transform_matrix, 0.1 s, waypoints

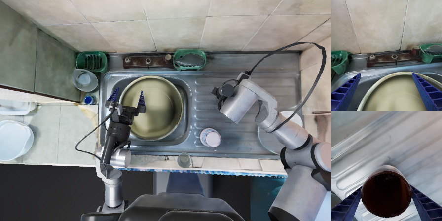R 423 -203 58, 23 -13 -97, -50 -86 0, 92. L 443 226 125, 96 -13 -25, -13 -99 0, 103. Camera 303 4 896, 7 8 -99, 2 -100 -8
right matrix: 0.835 -0.502 0.226 0.423 -0.485 -0.865 -0.128 -0.203 0.260 -0.003 -0.966 0.058; gripper: 0.092
left matrix: 0.244 -0.129 0.961 0.443 -0.028 -0.992 -0.126 0.226 0.969 0.004 -0.246 0.125; gripper: 0.103

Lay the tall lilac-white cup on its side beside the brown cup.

right matrix: 0.835 -0.503 0.221 0.423 -0.486 -0.864 -0.133 -0.204 0.258 0.003 -0.966 0.059; gripper: 0.093
